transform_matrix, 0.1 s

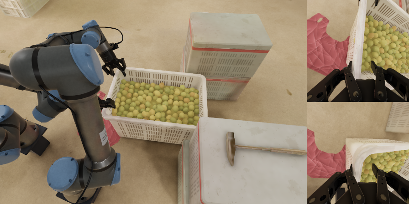R 545 -11 281, -1 -48 -88, 51 -76 40, 56. L 343 -108 284, 49 -13 -86, 51 -76 41, 56. Camera 42 -585 1073, 48 32 -82, 56 -83 0
right matrix: 0.859 0.511 -0.010 0.545 0.446 -0.758 -0.476 -0.011 -0.251 0.404 -0.880 0.281; gripper: 0.056
left matrix: 0.703 0.512 0.494 0.343 0.641 -0.756 -0.128 -0.108 0.308 0.406 -0.860 0.284; gripper: 0.056

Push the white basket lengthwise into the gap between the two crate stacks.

right matrix: 0.859 0.511 -0.009 0.547 0.445 -0.758 -0.477 -0.014 -0.251 0.406 -0.879 0.282
left matrix: 0.703 0.513 0.492 0.343 0.641 -0.757 -0.126 -0.110 0.308 0.405 -0.861 0.284
